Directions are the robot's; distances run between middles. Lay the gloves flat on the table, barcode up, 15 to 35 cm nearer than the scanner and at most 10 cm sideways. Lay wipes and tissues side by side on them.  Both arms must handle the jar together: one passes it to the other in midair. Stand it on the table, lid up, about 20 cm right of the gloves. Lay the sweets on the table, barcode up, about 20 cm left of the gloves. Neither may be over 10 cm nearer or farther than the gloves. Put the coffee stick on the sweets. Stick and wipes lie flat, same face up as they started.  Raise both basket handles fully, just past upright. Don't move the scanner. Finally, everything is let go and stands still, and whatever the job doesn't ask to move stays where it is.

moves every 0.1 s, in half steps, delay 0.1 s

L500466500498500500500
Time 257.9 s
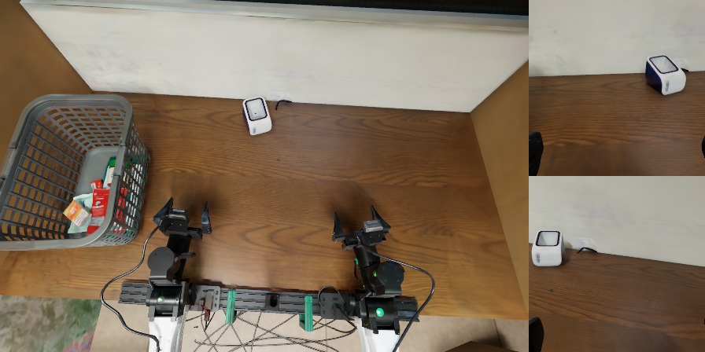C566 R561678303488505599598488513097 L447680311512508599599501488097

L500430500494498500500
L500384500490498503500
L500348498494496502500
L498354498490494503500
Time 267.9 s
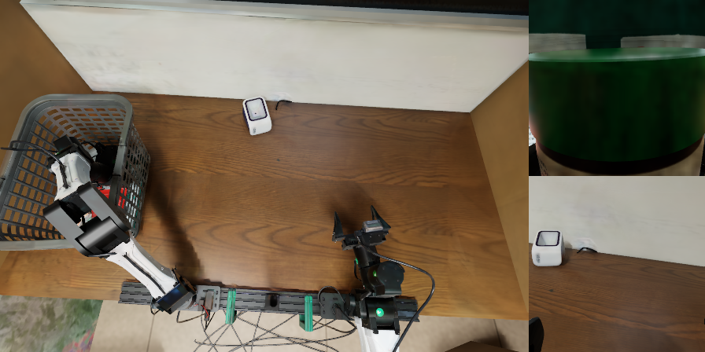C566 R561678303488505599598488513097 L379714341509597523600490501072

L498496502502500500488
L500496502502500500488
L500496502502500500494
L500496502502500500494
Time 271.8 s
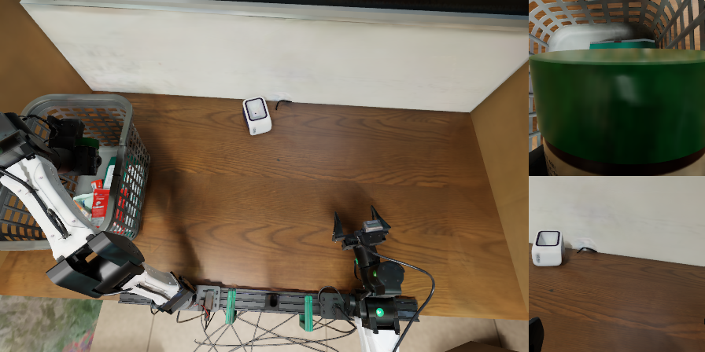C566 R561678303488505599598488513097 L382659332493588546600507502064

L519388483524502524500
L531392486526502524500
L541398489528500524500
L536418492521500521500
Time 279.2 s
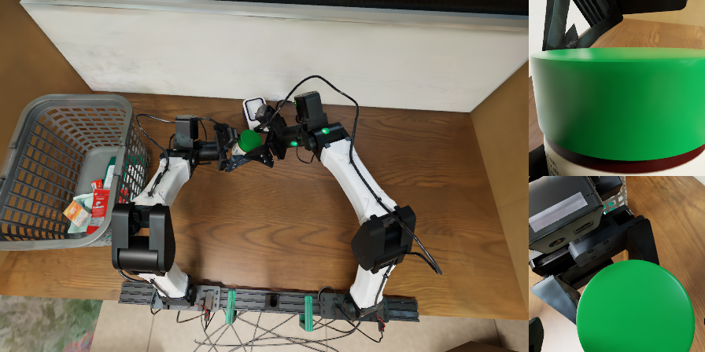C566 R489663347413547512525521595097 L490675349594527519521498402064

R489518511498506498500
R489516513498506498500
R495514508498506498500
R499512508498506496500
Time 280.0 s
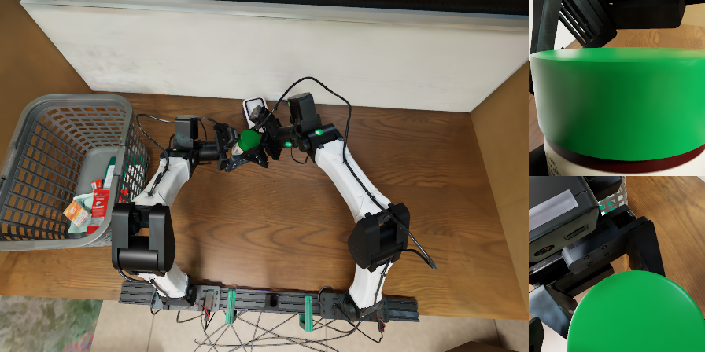C566 R486665348413548512525521595097 L490675349594527519521498402064

R504504506498506498500
R504504504
hold
hold
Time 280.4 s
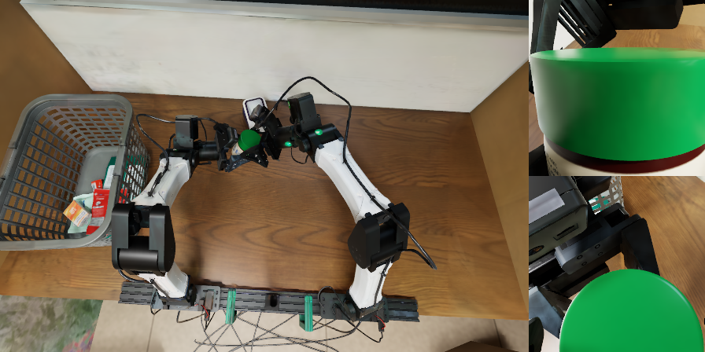C566 R487666348414548514527521594097 L490675349594527519521498402064

R502502498
R502502498
R502502496
R502502496
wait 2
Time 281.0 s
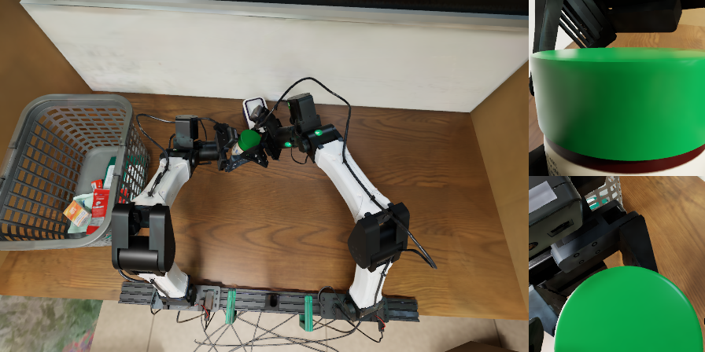C566 R487666348414549514528522594097 L490675349594527519521498402064

R500494498
R500494498502500500494
R500494500502500500494
R500496498502500500488
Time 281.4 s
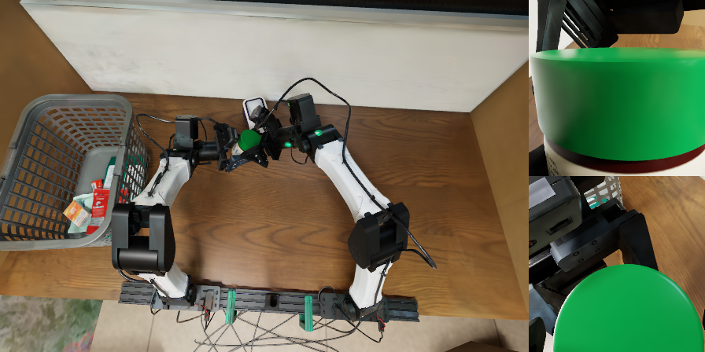C566 R487667348414549514528522594093 L490675349594527519521498402064

R500494498502500500488
R500494498502500500488
R500492498502500502488
R500492498502498502488
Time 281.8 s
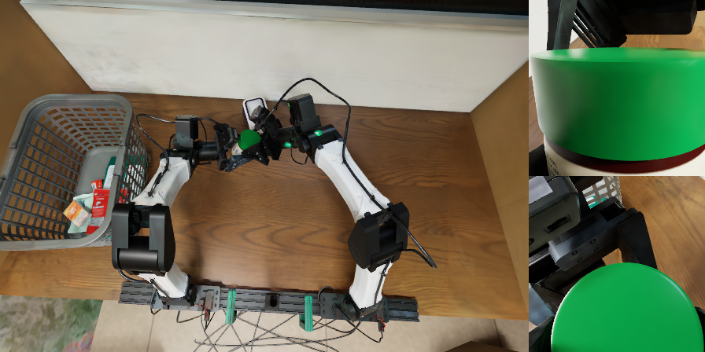C566 R487667348414549514528522593076 L490675349594527519521498402064

R500492498500498500488
R500492498500498500488
R500492498500498502488
R500492498500498502494
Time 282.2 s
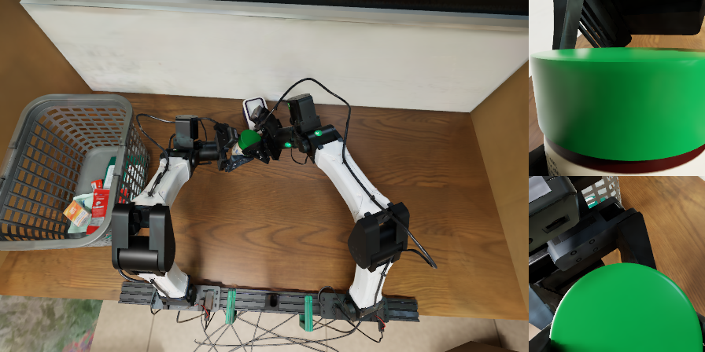C566 R487667349414549515528521593067 L490675349594527519521498402064

R500492498500498502494
R500492498500498502494
R498492498502498502504
R498492498
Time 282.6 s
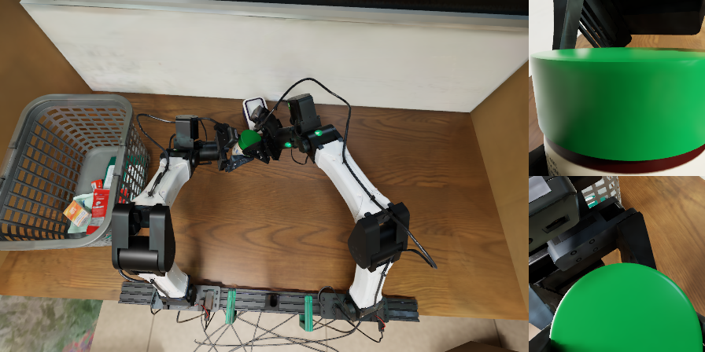C566 R487667348414549515528522593067 L490675349594527519520497402064

R498492498
R498492498
R498494498
R498494498
R498494498
R498494498
R498494498
R498494498
R498494498
R498494498
R498494498 L500500500500500500535
R498494498 L500500500500500500534
R500496500 L500504498498500500518
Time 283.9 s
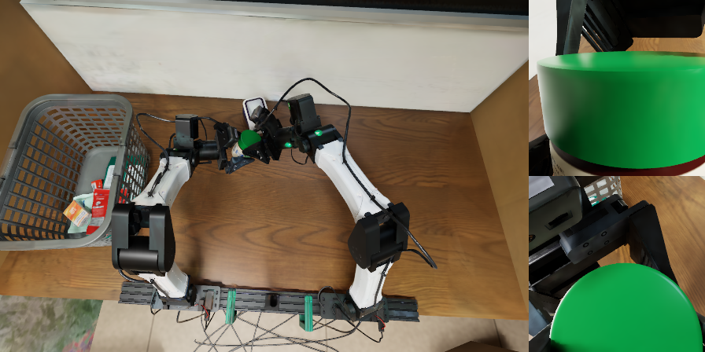C566 R487667348414549514528522594067 L490674349594527519520498402079

L500508496
R502498504 L500508496
R502498504 L500508496
R502498504 L471500490
R502498504 L443492484
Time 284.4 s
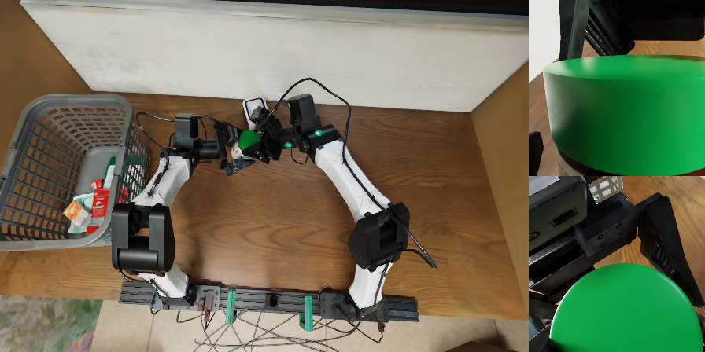C566 R487666348413548513526522594067 L490674349594527519520497402097

R502498504 L441482490506500500500
L438466498520502499500
L439464490518504499500
R526516494500502494500 L435460492516500501500
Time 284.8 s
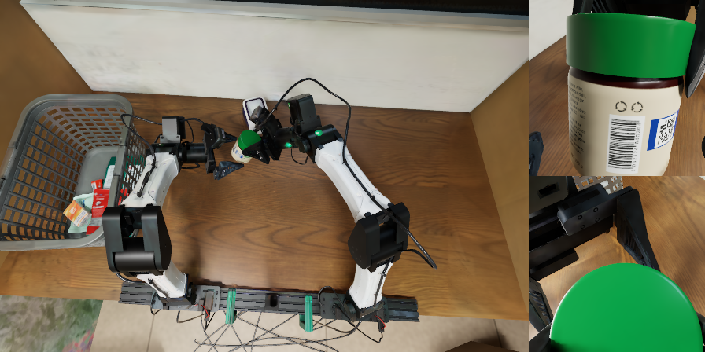C566 R487666348414548513527521594067 L481673345594529518522488403097

R549532485501502488500 L436462498518498505500
R565548476501500484500 L442466500513496507500
R579562479503500482500 L438464500507492512500
R583574481503500480500 L432464498501488514500
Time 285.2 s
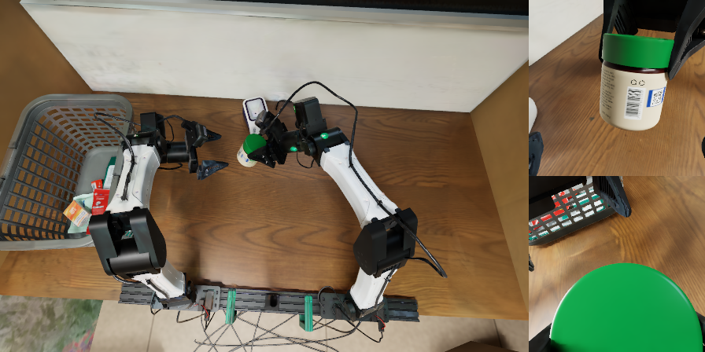C566 R492668345416552514528519594067 L471665343593531521525489404097

R581576477503500480500 L426468499497486516500
R581574475503498480500 L426470499493484518500
R580570473503498480500 L426474499489484521500
R578568473503496480500 L428480497485484521500
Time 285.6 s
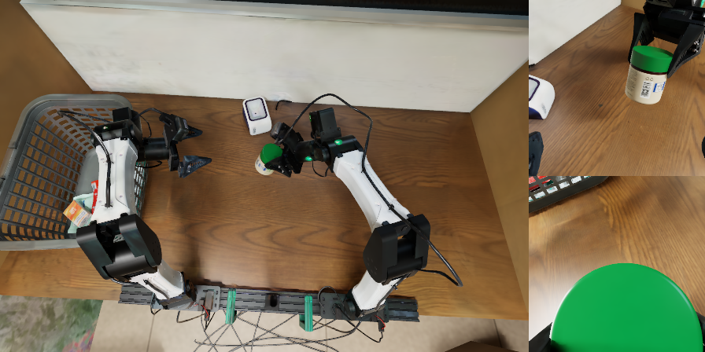C566 R505676342421559517531514594067 L459656341589537527534486407097

R578570471503496480500 L424488499491482523500
R578572469503496480500 L420496501496482524500
R578574467501496482500 L422498497496482524500
R578574467499496480500 L424494495500482528500
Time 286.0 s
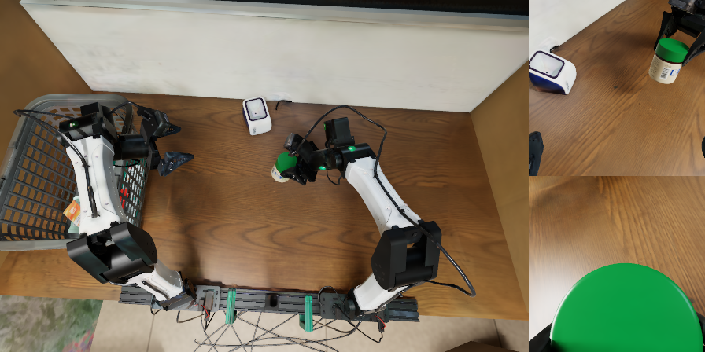C566 R517683338427566519532508594067 L448650339581547535545488412097

R580574465499496480500 L423496493504482528500
R578574465499496480500 L425494489506482528500
R570572465499496482500 L423486483508480532500
R560570468499494482500 L419478481510480533500
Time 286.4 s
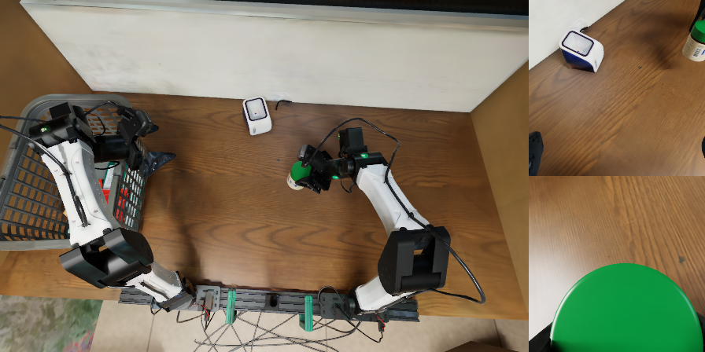C566 R529691335434572521533503594067 L436648338570555545555497417097

R548564471497494484500 L427480483508482530500
R538560475497496488500 L423484483506482528500
R531558478496498494500 L419488483506480524500
R527560478494498496500 L411486482508480524500
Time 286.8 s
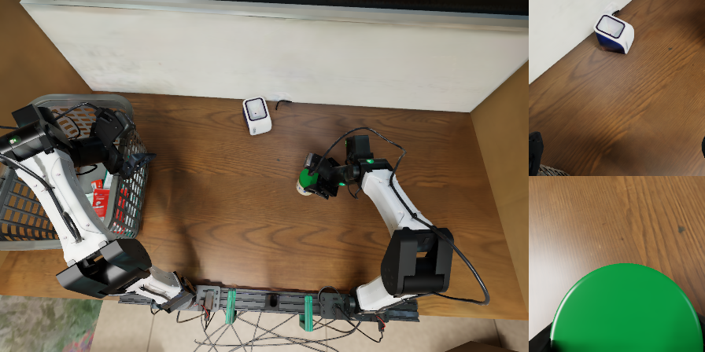C566 R535697332439576521531499595067 L424643336556561556564512424097

R521552479492498499500 L433492484505486518500
R515556479492498499500 L433492484501484518500
R511562481490498501500 L427496483499480516500
R509568479488498501500 L413494482497474516500
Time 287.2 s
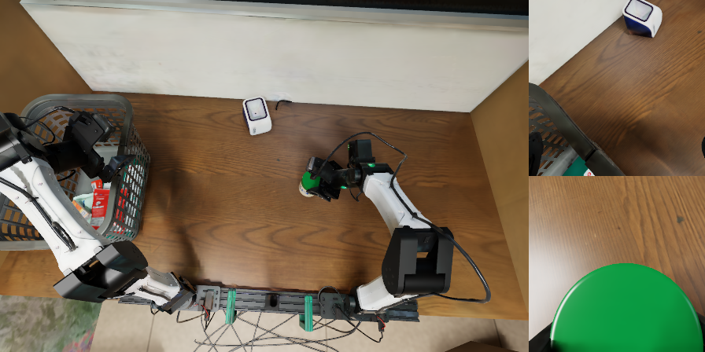C566 R537700332440576523531496595067 L412640334544563564569521431097

R509576479486500501500 L406506480489468513500
R509586477484500501500 L403516482485464511500
R506584474480500501500 L419528487482468505500
R506574472478500501500 L419546489474466502500
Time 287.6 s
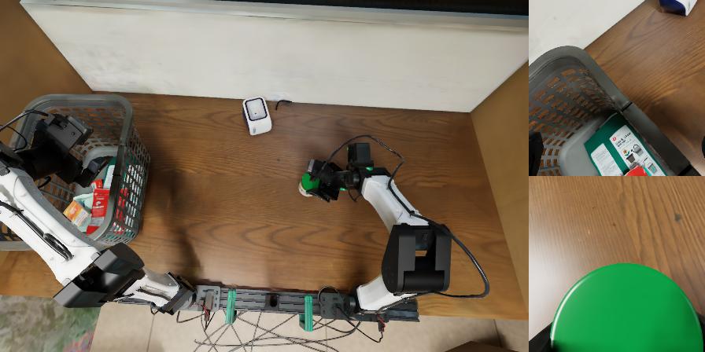C566 R538704333440576525531493595067 L400636330527567569576529442097

R506558474482500501500 L417556487468462498500
R506552476484500501500 L415568484462456497500
R506552476484500501500 L416578479458454495500
R506550476482500501500 L426588479455456493500
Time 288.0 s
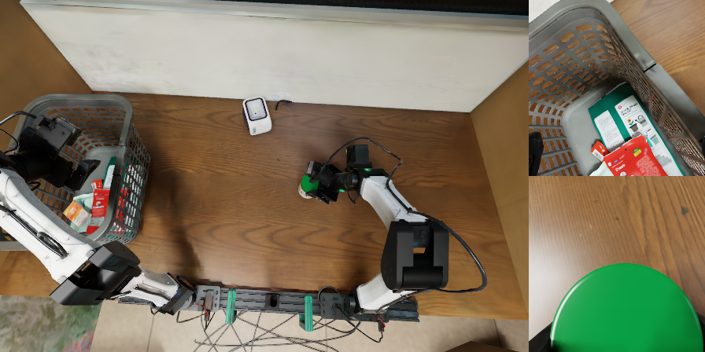C566 R538706333440576524531494595067 L390641327515575564585524452097

R506550476482500501500 L430596477453456491500
R505542478486500501500 L440604478451458487500
R501526484490500501500 L450612477447460483500
R500508494 L462624476445462480500
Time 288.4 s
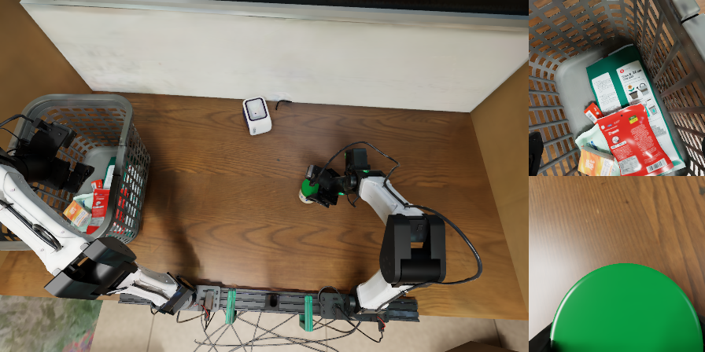C566 R539712330440577520531500595067 L382650324505586551593515466097

L470630474443464480500
L483602481457474485500
L487602479457476485500
L488608477455476483500
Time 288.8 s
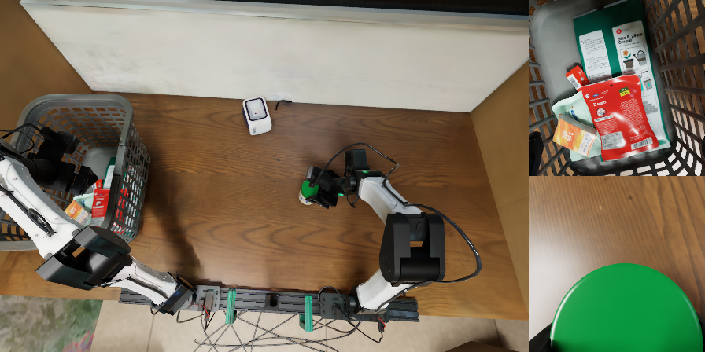C566 R539713329440578519531501595067 L378662321505594534598503478097

L491600483459480485500
L493612480459480487500
R498496502 L494612476459478491500
R498496502 L492612476462478495500
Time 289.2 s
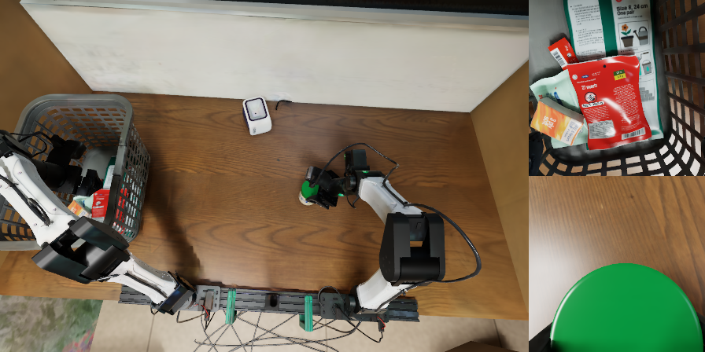C566 R539713329440578518531501595067 L377673319507598520599496487097

L492606476466480496500
L493596478470482500500
L497586478474484500500
L499574480476488500500
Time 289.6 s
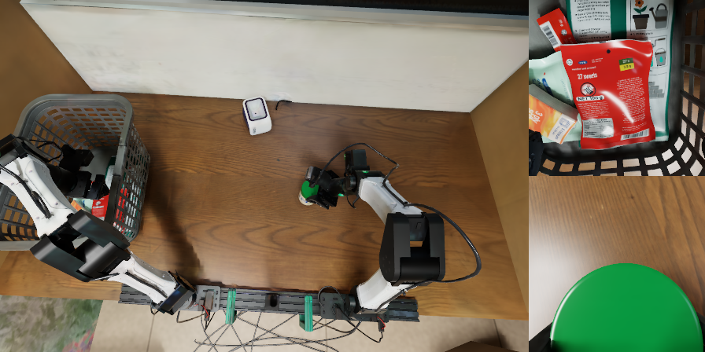C566 R539713329440578518531501595067 L375684318504599511600496496097

L501564480478490499500
L501558484480490499500
L503556484482492499500
L503552484482492499500
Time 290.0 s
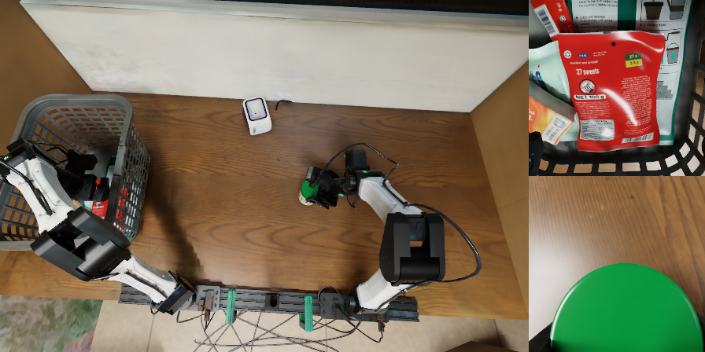C566 R539713329440578518531501595067 L375689317502600507600498501097

L503552482482494499500
L503550484484494499500
L503546484484494499500
L505538486486496497500
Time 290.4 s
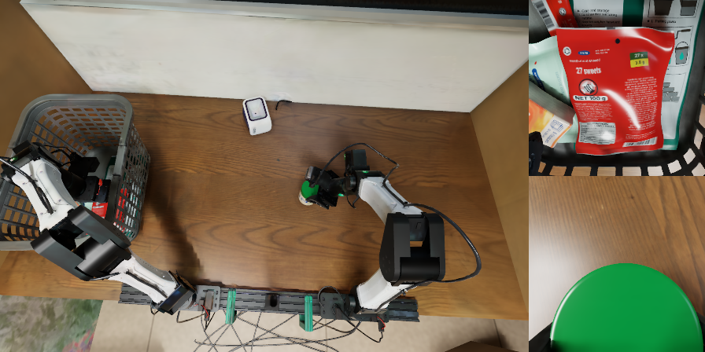C566 R539713329440578518531501595067 L374693316500600504600499503097

L505534488486496497500
L505534488488498497500
L505534488488498497500
L505534488488498497500
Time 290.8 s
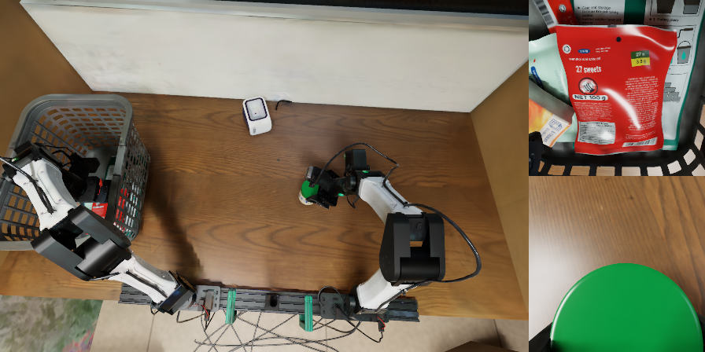C566 R539713329440577519531501595067 L374693316500600503600500504097

L503528490488498497500
L502522494492498497500
L502514496
L502506496
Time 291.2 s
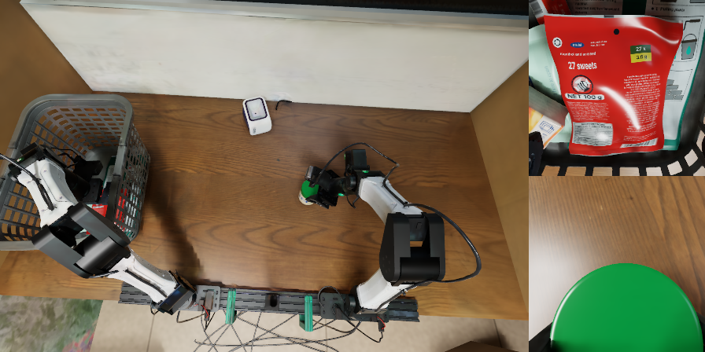C566 R539713329440577519531501595067 L375696315501600499600499505097

hold
hold
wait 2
R500500500500500500530
R500500500500500500530
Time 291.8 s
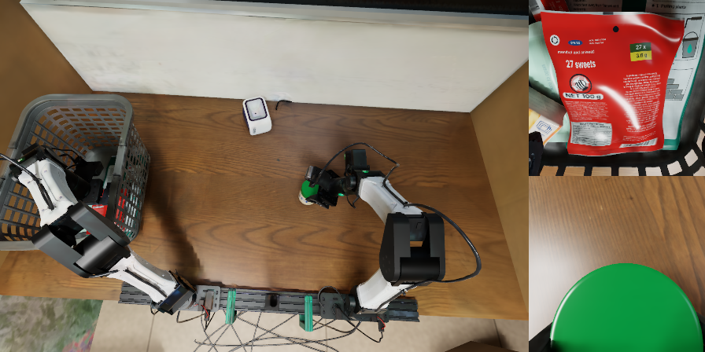C566 R539712330439577519531501595074 L375697314501600498600499505097

R502504498500500500517
R506508496
R506510494
R506510496
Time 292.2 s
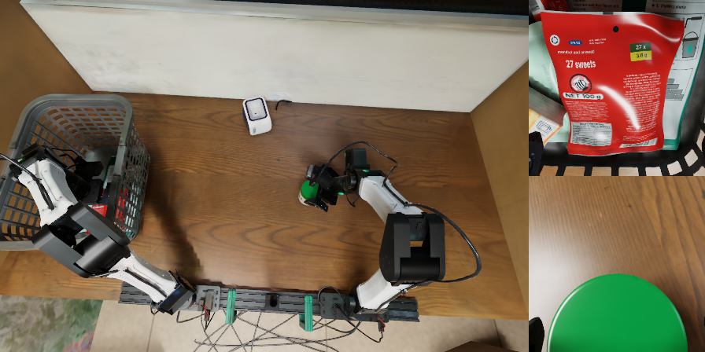C566 R538711330438576519530501595097 L375697314501600498600499505097

R523486488
R543464483
R547450489
R552434505514496497500 L498526502
R554432504514494497500 L498550504
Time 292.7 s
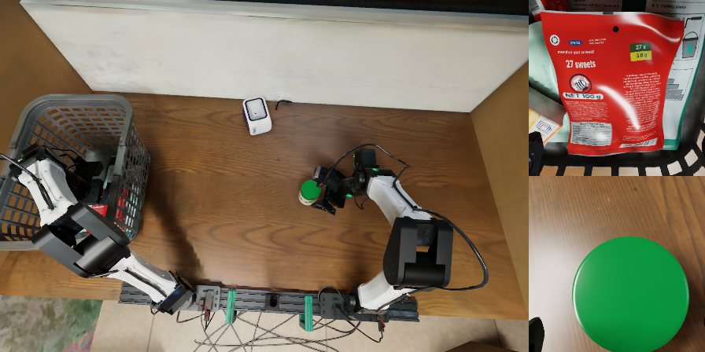C566 R543709326439578516533507594097 L375697314501600498600499505097

R550442503512494499500 L498554504
R554444502514494499500 L500554504498498500500
R554446500512494499500 L498548506
R554446500514494499500 L498546504
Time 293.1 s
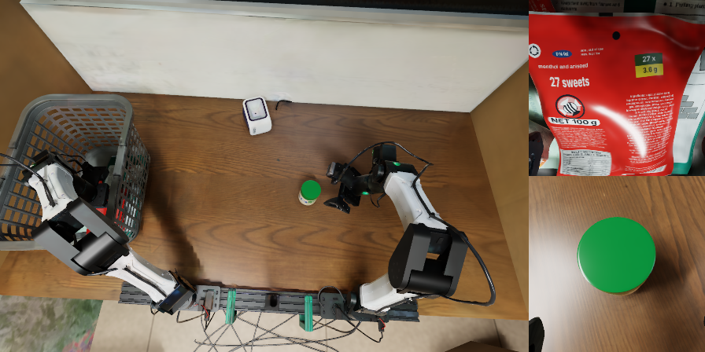C566 R553699325439578516533506594097 L375707315502600498600498506097

R534460506514492499500 L500530504
R528466504512492499500 L500522504
R526470502510492499500 L498518504
R528472502510496499500 L498518504
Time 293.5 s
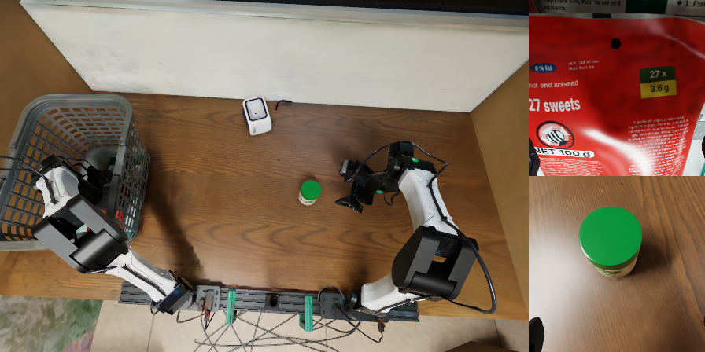C566 R559694324439577517532504594097 L375712314502600497600498506097

R524478502508496499500 L498518504
R520482501506496500500 L498514504
R518482503506496500500 L498512504
R518484503506496500500 L498510504
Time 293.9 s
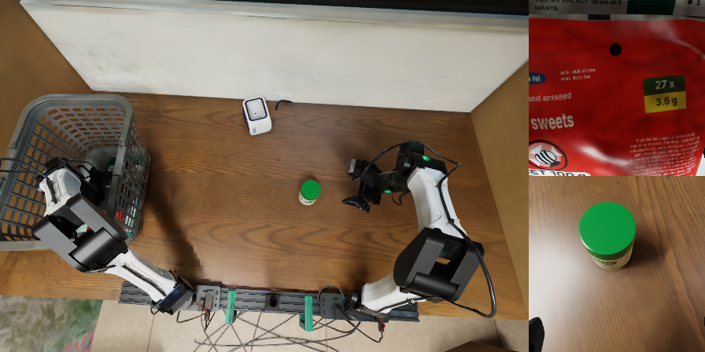C566 R563691324439577518532503595097 L375715314502600498600498506097

R516486503 L498512504
R516488503 L498512504
R512492503 L498510504
R508498503 L498508504
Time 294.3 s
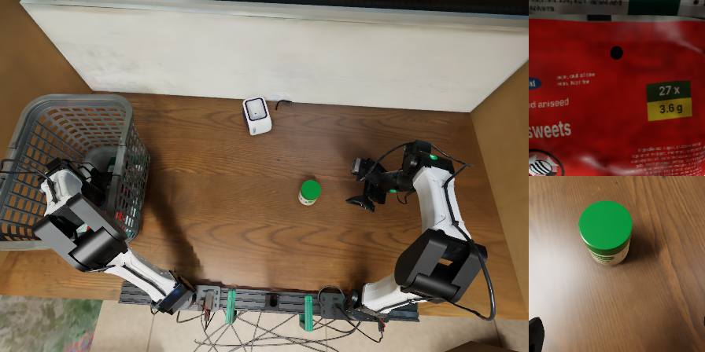C566 R565688324439577519532501595097 L375717315502600498600498506097

R504500504 L498506504
R504502504 L500506502
R504502504 L500506502
R504502504 L500504502
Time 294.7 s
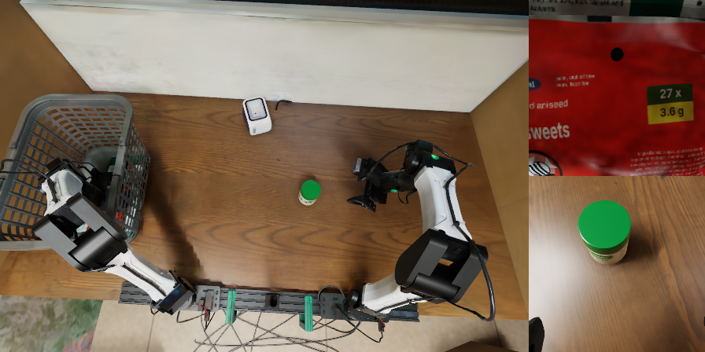C566 R566688324440577520531500595097 L375717315501600498600499506097

R502504502 L500504502
R502506502
R500504500
hold
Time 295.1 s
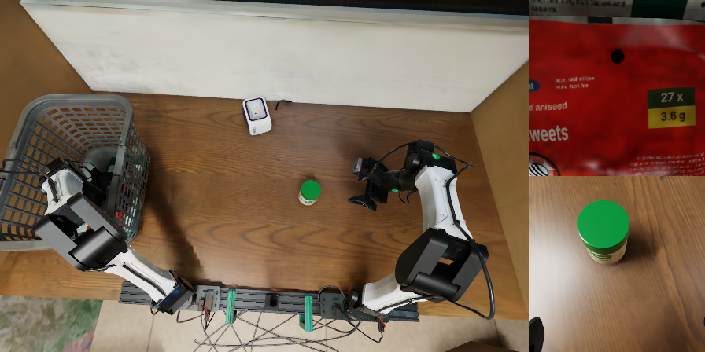C566 R566688324439577520530500595097 L374717315501600498600499506097

hold
L502502502502500498495
L502502502502500498495
L502502500502500498492
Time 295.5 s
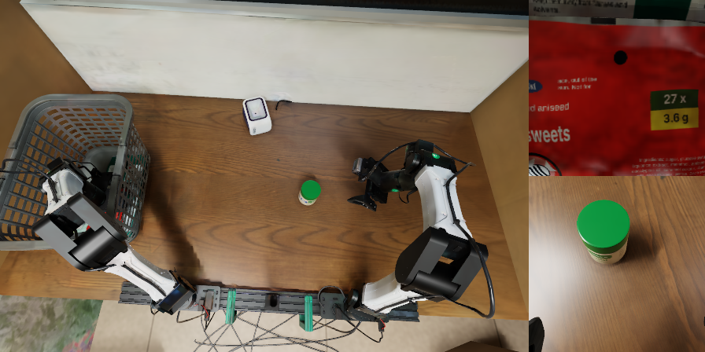C566 R566688324439577520530500595097 L374718315500600498600500506094

L504500500502500498492
L504500500500500498492
L502500498500500498492
L500500498500500498492
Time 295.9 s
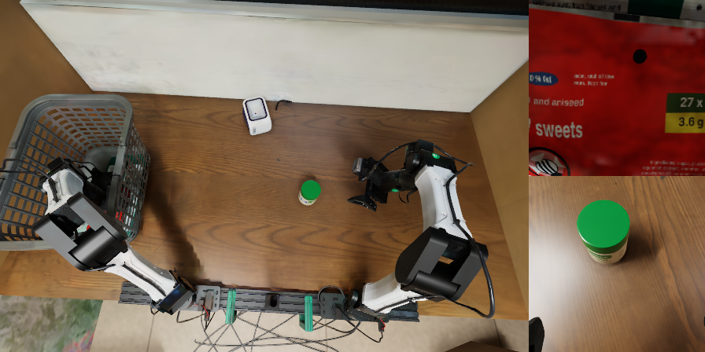C566 R566688324439577519530500595097 L375718315501600498600499506084

L500500498500500500492
L498500496500498500492
L498500496500498500495
L496500496498500500495
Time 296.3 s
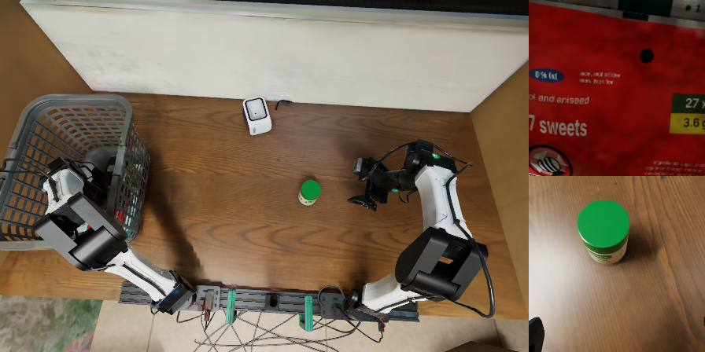C566 R566688324439577519530500595097 L375718316502600499600498506080

L498500496498500500506
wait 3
L496486500
L494472502
L494448504
L490424507
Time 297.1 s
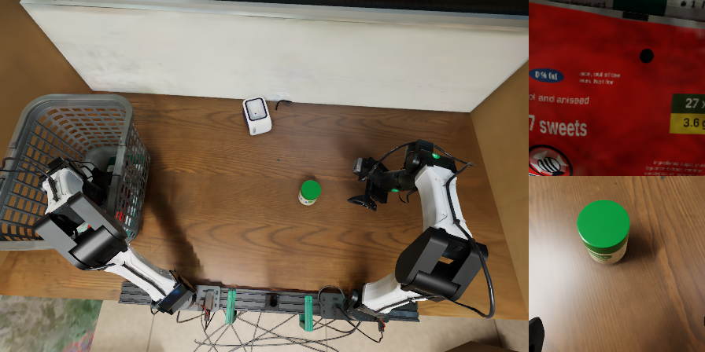C566 R566688324439577519530500595097 L376717315504600496600496506080

L485396515509500509500
L479376523513500513500
L484348525513502515500
L486324527515502517500
